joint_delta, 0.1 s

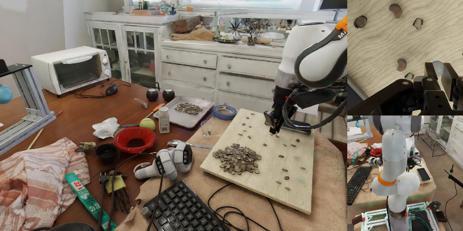R joints -1 1 -21 -153 0 155 11, 393 -160 88, 2 -1 -100, 55 83 0, 14. Camera 382 535 501, 46 -73 -51, -85 -53 0

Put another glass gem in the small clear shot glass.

R518527522573512443460486
